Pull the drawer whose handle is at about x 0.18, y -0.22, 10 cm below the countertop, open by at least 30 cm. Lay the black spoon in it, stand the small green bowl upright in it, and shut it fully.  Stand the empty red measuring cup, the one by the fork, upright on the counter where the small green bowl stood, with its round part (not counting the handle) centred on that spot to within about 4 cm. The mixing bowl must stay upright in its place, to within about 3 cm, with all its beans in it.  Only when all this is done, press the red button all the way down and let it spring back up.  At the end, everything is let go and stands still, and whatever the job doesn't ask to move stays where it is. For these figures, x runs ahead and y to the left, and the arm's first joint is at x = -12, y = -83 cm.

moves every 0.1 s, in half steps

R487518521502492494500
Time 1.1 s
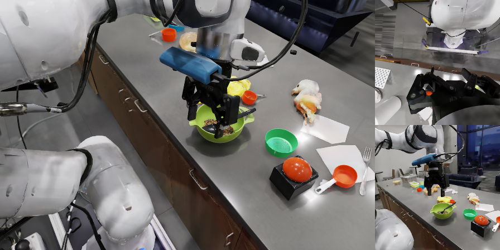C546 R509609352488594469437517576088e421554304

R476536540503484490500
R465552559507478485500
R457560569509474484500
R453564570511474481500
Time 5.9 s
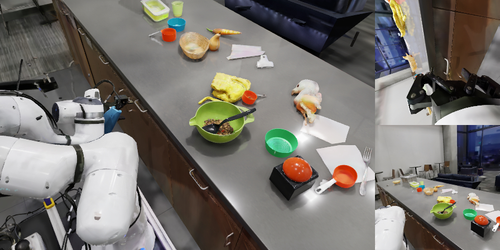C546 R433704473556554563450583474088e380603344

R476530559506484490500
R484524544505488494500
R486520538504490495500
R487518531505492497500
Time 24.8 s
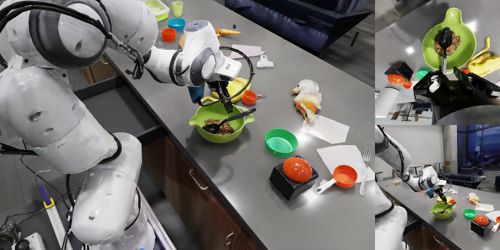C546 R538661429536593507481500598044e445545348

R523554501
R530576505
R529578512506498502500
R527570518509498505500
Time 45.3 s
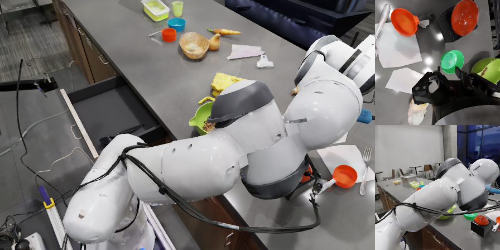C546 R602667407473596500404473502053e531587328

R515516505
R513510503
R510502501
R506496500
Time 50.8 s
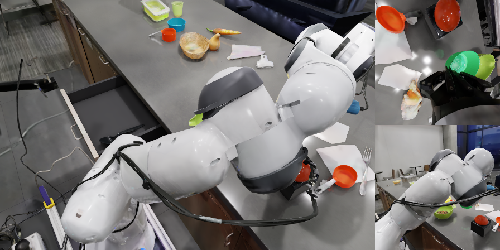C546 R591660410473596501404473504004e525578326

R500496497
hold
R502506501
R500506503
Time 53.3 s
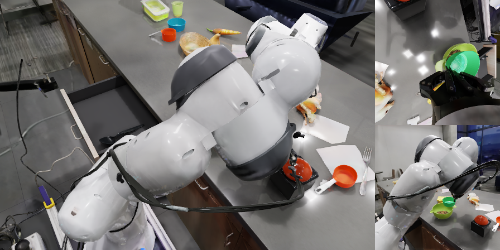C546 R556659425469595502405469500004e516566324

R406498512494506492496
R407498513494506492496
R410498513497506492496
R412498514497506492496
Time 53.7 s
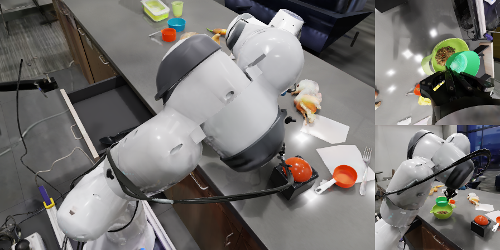C546 R541658430469595502405469501004e511562325

R412498514497506492496
R412500514495506493496e443456512
R412500517497506492496e442456516
R412500517497504492496
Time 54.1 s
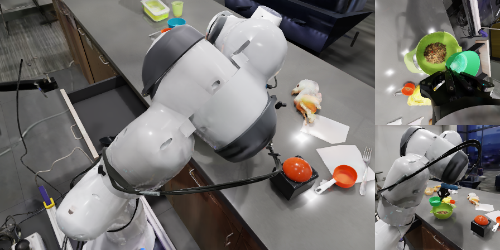C546 R527657435469595502405469501004e507558326

R413502518495504490496
R413502518495506490496
R415502519497506492496
R415502522497506492496
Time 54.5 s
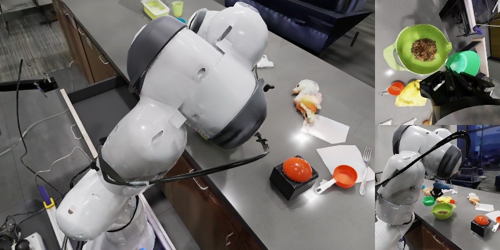C546 R513657439470595501405469501004e503555328

R415504522497506492496
R415506525498506493496
R413506528498504493496
R412510530498504493496
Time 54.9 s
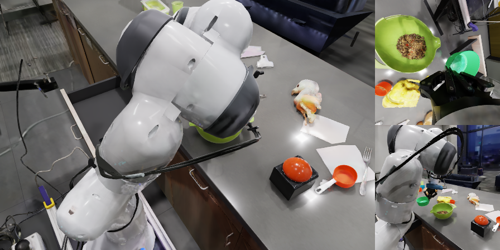C546 R499657443470595501405470501004e500553331

R412512530498504493496
R412514530498506493496
R412518530498506493496
R412520530498504493496
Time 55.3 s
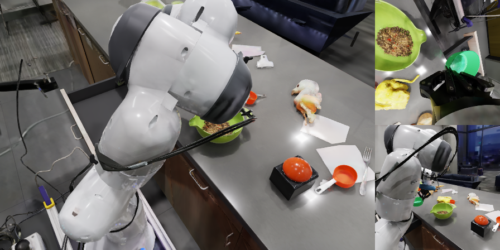C546 R485658448470595501405470501004e497552335

R413524531498504493496
R416528531498504493496
R419532530498506493496
R420534529498506493496e449486554
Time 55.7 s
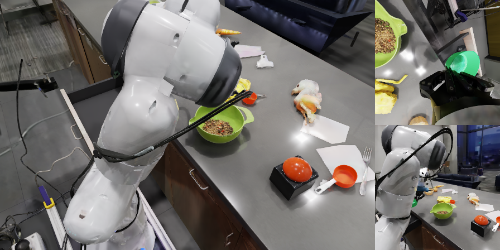C546 R471661453469595501405469501004e493551342

R420538529498506493496e450490555
R423542529499504492496
R423542529499504492496
R423542529499504492496
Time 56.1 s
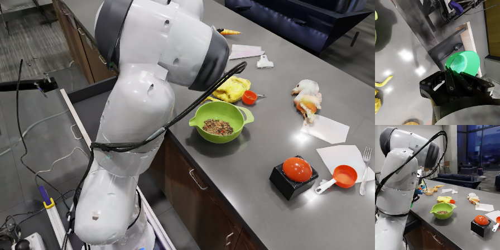C546 R458667457470595500405470501004e490552350

R421542527500504494496
R423542529500504494496
R423540531500504494496
R423540534501504496496
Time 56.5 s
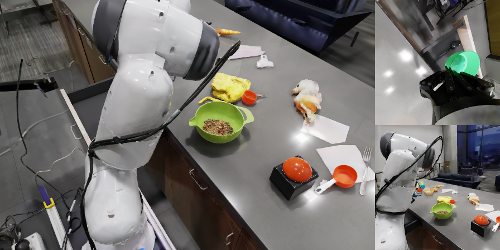C546 R446674460472596500404472502004e487553358

R419542536
R422550536
R423558534
R425562536
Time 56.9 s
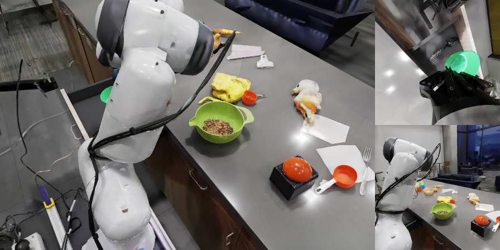C546 R435680464473596501404473503004e485557367

R432572534
R437580533
R441586531
R451592529
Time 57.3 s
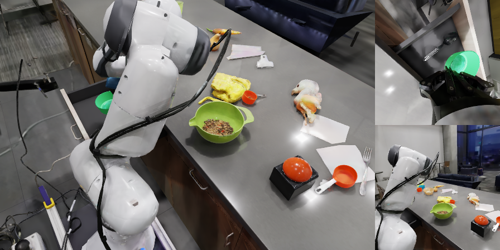C546 R426691467473596500404473503004e485564377

R457596529
R462598526
R471596522e489564565
R476588519e489558556
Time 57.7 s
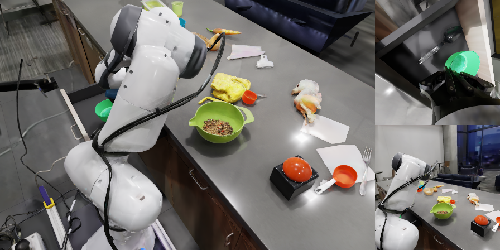C546 R423705469472596500404472503004e484573386

R481576516
R484562513
R487548512
R488532511
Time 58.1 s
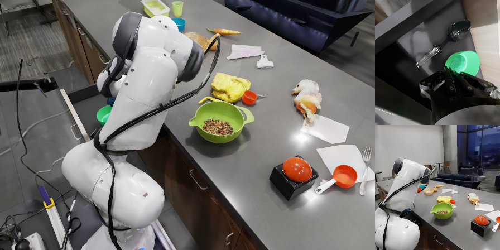C546 R422714470472596500404472503004e483578391

R488526508
R488524508
R488524505
R488526505
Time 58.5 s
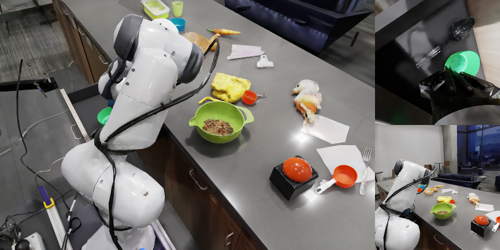C546 R422717471472596500404472503004e483580392

R488526505
R488522505
R488520505
R488516505
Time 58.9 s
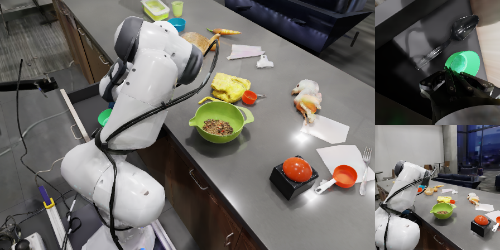C546 R422720471472596500404472503004e483582393

R488512505
R488510505
R488508505
R488506505
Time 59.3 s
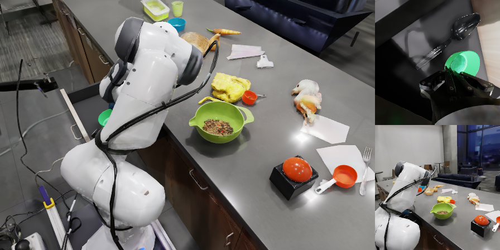C546 R422721471472596500404472503004e483582394

R487506502
R492504501
R496504499500500500531
R498504499500500500531
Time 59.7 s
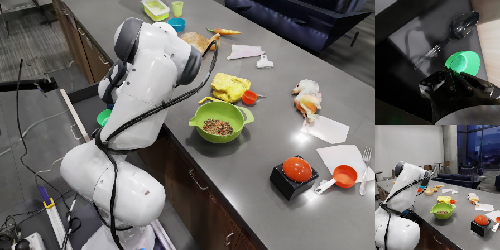C546 R420721471473596501404473504010e482583394

R501504498500500500530
R502502501500500500520
R502498501500500500510
R502496501
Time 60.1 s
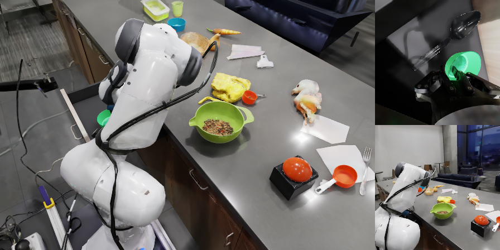C546 R420722471472596501404472504035e483584395

R502496501
R501496498
R501496498
R500496497
R500496497
R500496497
R500496497
R500496497
R500496497
R500496497
hold
R503498497
R503498497
R503498497
R503498497
R503500497
R503500497
R501500496
R501500496
R501500496
R512458495497512500500
R524414494496524502500
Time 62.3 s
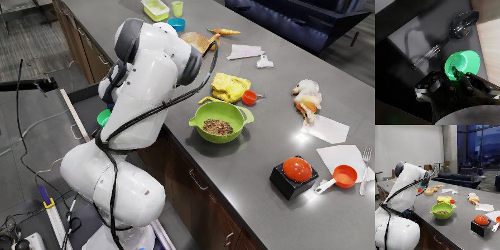C546 R420720472472596501404472506035e482582393

R516400475496532502500
R505402451494536500500
R486426425494534498465
R468446412494532500465
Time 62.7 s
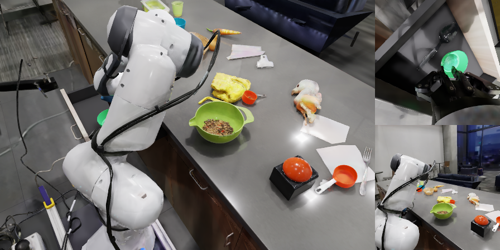C546 R420707467472596503406472521027e482571386

R459458410497532500468
R459462412499534502479
R461462416500534503488
R461460419500534503500
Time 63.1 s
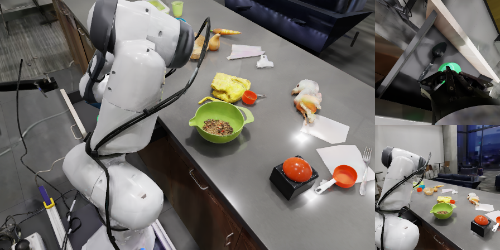C546 R413702453472596504410473535000e476562379

R459462422500534503500
R456464425502534501500
R453468428502534501500
R448474432502534501500
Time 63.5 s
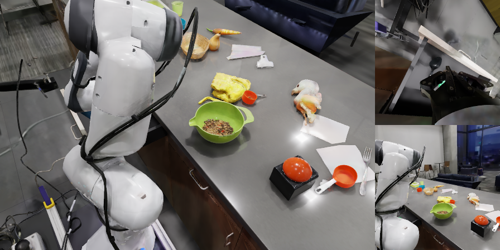C546 R406698441472596506417473548000e470556372

R441480436502534501500
R434482438502532501500
R427486440502532501500
R425486443502532501500
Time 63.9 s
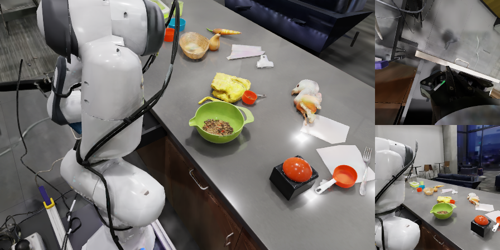C546 R396698429473596507424474560000e461552367

R425488446503532503500
R433506456505532497500
R440526462508532494500
R460552482512526486500e364516489
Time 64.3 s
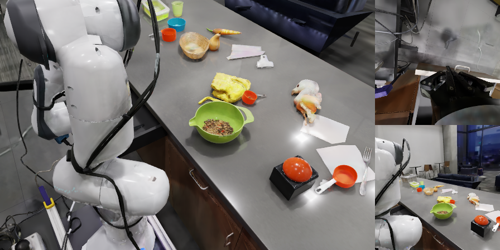C546 R389699421477597511432476570000e450550363

R471576494516520482500e341532495
R483596501518516476500e318550494
R507600519520514470500e310560488
R527606536523514464500e302572483
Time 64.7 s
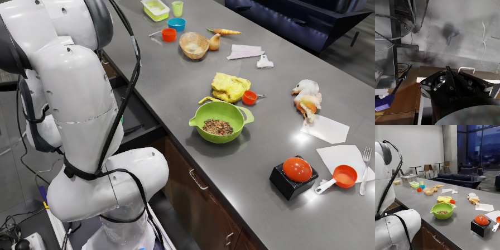C546 R388705419485598514435479573000e437552361

R553596558524514460500e311574478
R572578582526514457500e322574471
R584560598529512457500e340574468
R588542607529510459500e360574470
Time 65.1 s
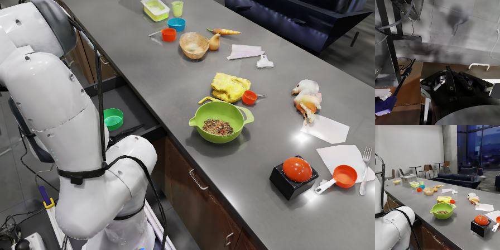C546 R394714420499598519436485575000e422556358

R500500500500500500500
R500500500
R487500491
R491500492
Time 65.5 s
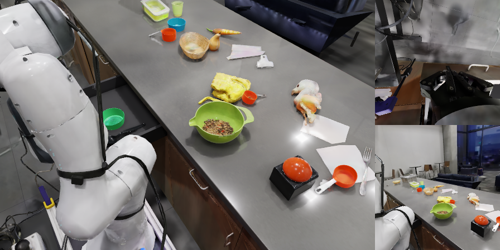C546 R394713420499598520437484576000e421556358

R497502495
R500504497
R501504498
R500504500
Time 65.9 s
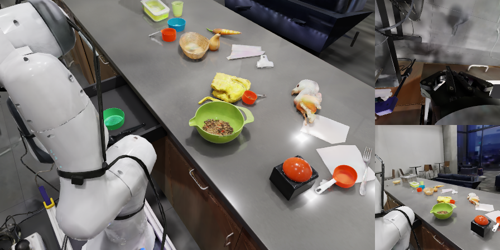C546 R394713420499598520437484576000e422556357

R500504500
hold
hold
hold
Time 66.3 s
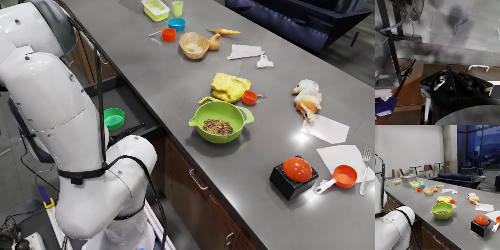C546 R394714420499598519437485576000e422556358

hold
hold
hold
R506502508
R512504513
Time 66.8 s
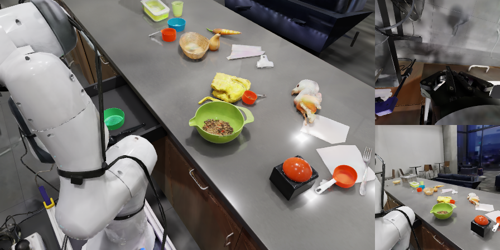C546 R395714420499598519436485576000e422556358

R518506518
R522506524501500498500
R530510533505500491500
R536512541509500487500
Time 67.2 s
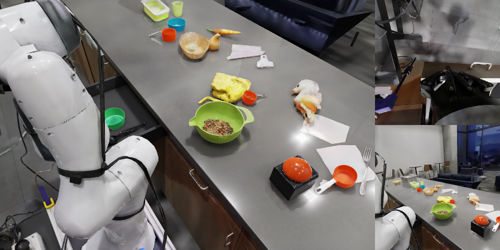C546 R398714422500598519437485577000e423557359

R554516557511502478500
R571520568513504472500
R580522576516504469500
R586524581517506465500
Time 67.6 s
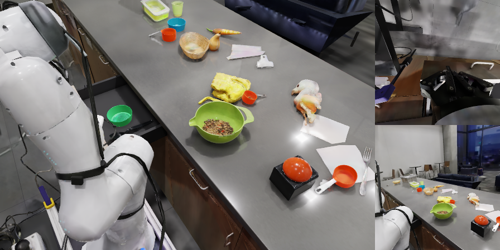C546 R407715428510597524437488577000e416559357

R589524584518506463500
R587524585520506462500
R586522587520506462500
R586520587520506462500
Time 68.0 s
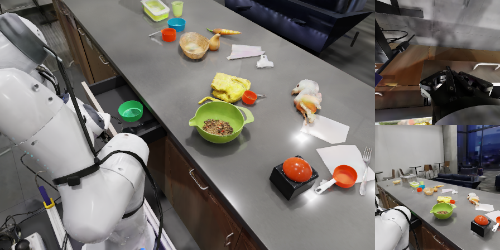C546 R419718436525593529439492578000e406567356

R585516588520506462500
R586514590521506460500
R586512590523506461500
R585510591523506461500
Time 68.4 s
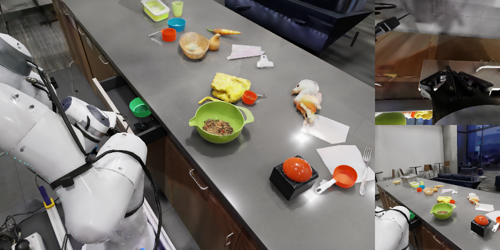C546 R432721445540586533441496580000e396578357

R585508591523506461500
R584506593524506460500
R581504593524506460500
R581502593524504463500
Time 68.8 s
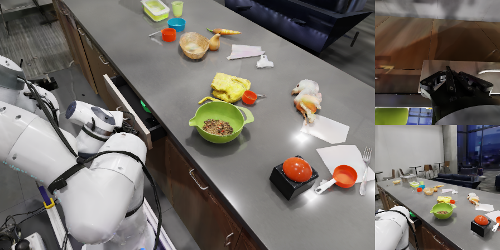C546 R444723454554576536444500583000e388592358

R574500589521502466500
R554496575518500473500
R544494569515500479500
R535494561513500485500e482580500
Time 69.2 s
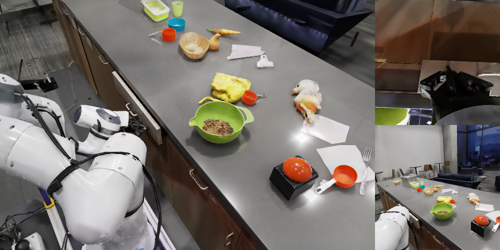C546 R454724461563567540445501584000e384605359

R524494552510500488500
R521494549508498491500
R519494545505496491500
R518492544504496493500
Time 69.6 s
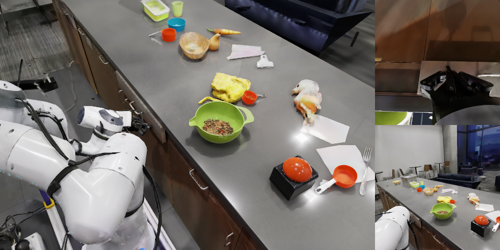C546 R457725464565564541447501585000e383610359

R516490540502496494500
R517490538502496494500
R517490538504494495500
R517490538504494495500
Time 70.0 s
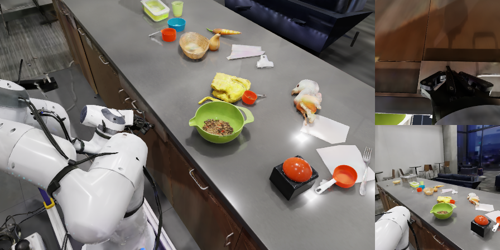C546 R460725466566564540447501585000e384611361

R517492538504494495500
R514492536504494495500
R511492533504492495500
R507492529501492496500
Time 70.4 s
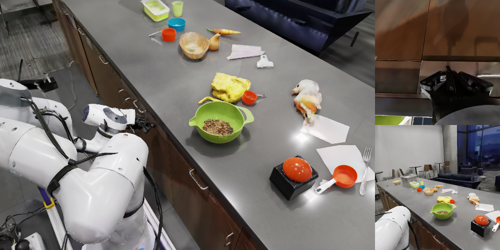C546 R461725467566563540448501585000e385612363

R503490527501492496500
R503490527503492497500
R502490525503492497500
R502492525503494497500
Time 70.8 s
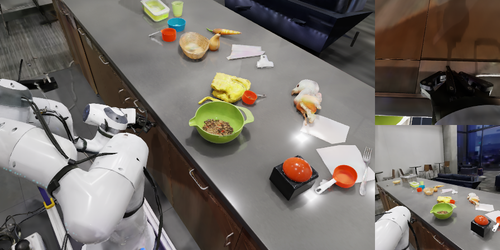C546 R462724468566563541446501584000e385613363

R502494520503496497500
R498496514
R499496510
R502496507
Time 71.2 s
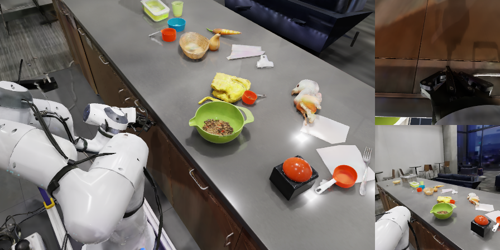C546 R461724470566562542445501584000e384614363

R502496504
R503496503
R503496503
R503496503
R504496501
R504496501
R504496501
R504496501
R504496501
R482480487497496503500
R460466473493494508500
R440454456492492512500
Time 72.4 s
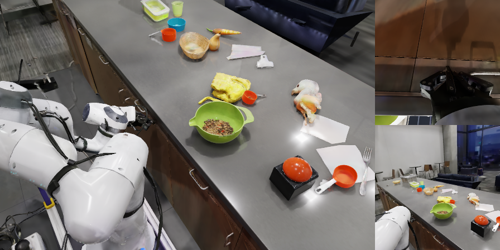C546 R460723471564562545442501582000e384613362

R427440438487492518500
R419434423482492521500
R430424422478492523500
R442416424476492525500
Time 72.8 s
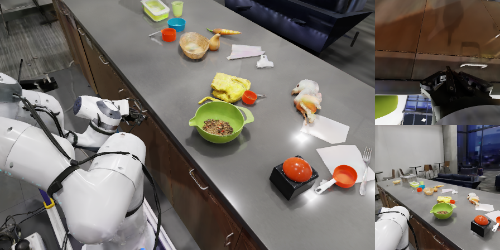C546 R451712469559566547438500578000e385600358

R461396432474490528500
R471380436471490531500
R480386438470490532500
R482402435467492532500
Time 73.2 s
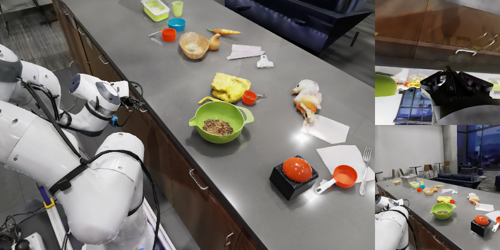C546 R451692470551573546433500574000e395579355

R495426432467494532500
R505442433470496532500
R525464437471500531540
R539482442471504531540
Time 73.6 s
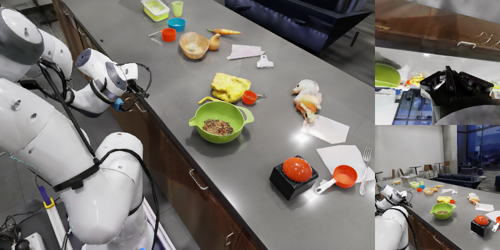C546 R458679468544581540433499575007e411561353

R546492447474504530540
R551498456475506529540
R552498460478506529540
R551498468478506529540
